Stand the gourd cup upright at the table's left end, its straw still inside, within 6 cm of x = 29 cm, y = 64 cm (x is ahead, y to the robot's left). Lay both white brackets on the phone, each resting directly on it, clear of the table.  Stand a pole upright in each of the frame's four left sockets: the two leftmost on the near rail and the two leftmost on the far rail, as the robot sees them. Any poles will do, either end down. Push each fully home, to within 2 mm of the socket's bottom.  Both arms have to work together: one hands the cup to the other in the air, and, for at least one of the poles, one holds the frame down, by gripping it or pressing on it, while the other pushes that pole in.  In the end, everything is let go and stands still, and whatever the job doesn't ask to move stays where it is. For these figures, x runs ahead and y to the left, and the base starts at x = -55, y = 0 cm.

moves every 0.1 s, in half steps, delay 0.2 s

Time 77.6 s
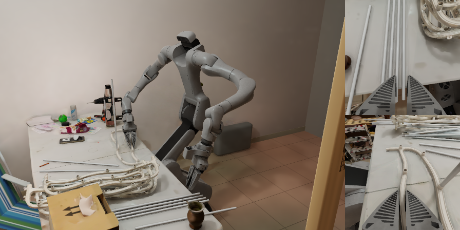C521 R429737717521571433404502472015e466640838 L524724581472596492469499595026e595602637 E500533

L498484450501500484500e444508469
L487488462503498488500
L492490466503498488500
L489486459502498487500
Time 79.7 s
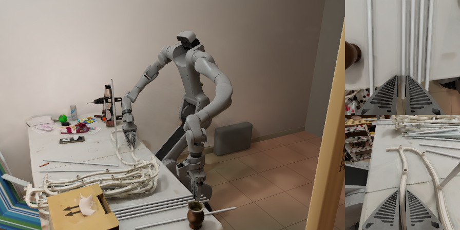C521 R429737717521571433404502472015e466640838 L530731569503600501469500595019e565606622 E500533

L497512501
L494512501
L497512501
L500514500
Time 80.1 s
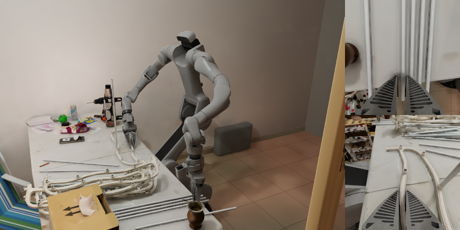C521 R429737717521571433404502472015e466640838 L529733569504600501469500595019e563608622 E500533

L500514500
L500512500
L500512500
L500506500
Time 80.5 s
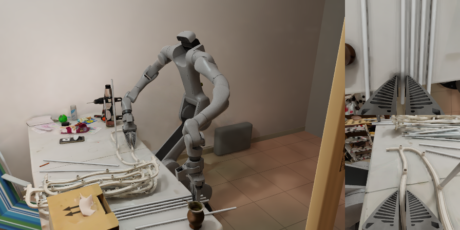C521 R429737717521571433404502472015e466640838 L529736569504600501469500595019e562609622 E500533

L498502499
L500500500 B500500500
L500500500
L500490500
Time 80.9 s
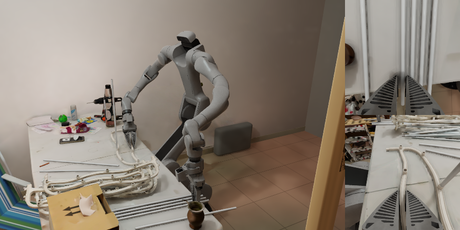C521 R429737717521571433404502472015e466640838 L529736569504600501469500595019e562610622 E500533

L500490500
L502494501
hold
hold
